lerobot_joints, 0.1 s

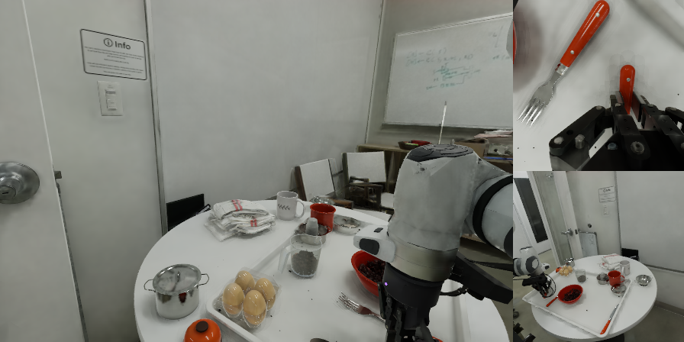R joints 16 39 4 -132 -20 171 -1, 450 201 36, 1 0 -100, -66 75 -1, 15. Camera 422 612 424, 62 -74 -24, -76 -64 3
{"j1.pos": 16.2, "j2.pos": 38.9, "j3.pos": 4.2, "j4.pos": -132.0, "j5.pos": -20.5, "j6.pos": 171.3, "j7.pos": -1.0, "grip.pos": 17}

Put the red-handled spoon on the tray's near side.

{"j1.pos": 12.6, "j2.pos": 32.5, "j3.pos": 7.1, "j4.pos": -136.0, "j5.pos": -20.0, "j6.pos": 167.6, "j7.pos": -2.6, "grip.pos": 0}
